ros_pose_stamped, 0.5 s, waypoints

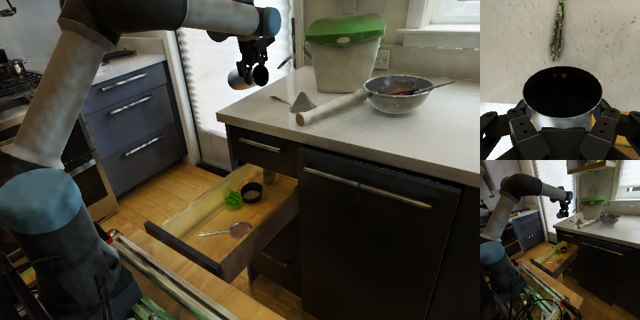R 827 198 89, 25 10 -96, -97 9 -24, 68. Camera -89 -564 438, 62 61 -50, 65 -75 -12
pose: {position: {x: 0.8268, y: 0.1984, z: 0.0893}, orientation: {x: -0.674, y: 0.727, z: -0.046, w: 0.126}}
gripper: {position: 0.0681}

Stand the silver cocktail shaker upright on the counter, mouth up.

pose: {position: {x: 0.8041, y: 0.1969, z: 0.1227}, orientation: {x: -0.711, y: 0.680, z: -0.181, w: -0.008}}
gripper: {position: 0.0281}
